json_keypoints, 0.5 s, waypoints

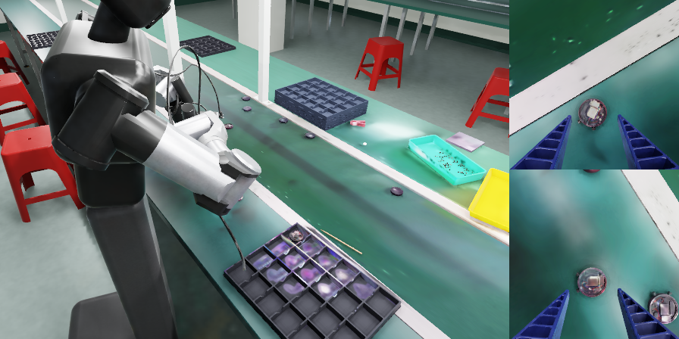R 199 117 52, 7 40 -91, 98 -17 0, 57. L 235 305 50, 40 -7 -91, -17 -98 0, 57. Camera 82 -803 788, 24 76 -60, 95 -30 0
{"right": {"points": [190.5, 68.8, 161.1, 161.4, 123.9, 51.6, 237.6, 110.6, 51.9]}, "left": {"points": [186.9, 314.0, 159.4, 228.3, 267.1, 49.9, 241.8, 343.1, 49.7]}}

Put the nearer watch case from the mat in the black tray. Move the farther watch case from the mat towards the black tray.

{"right": {"points": [191.4, 72.7, 126.7, 161.8, 127.9, 17.1, 238.7, 114.2, 17.3]}, "left": {"points": [184.9, 318.1, 126.0, 226.3, 271.0, 16.5, 239.7, 347.4, 16.2]}}
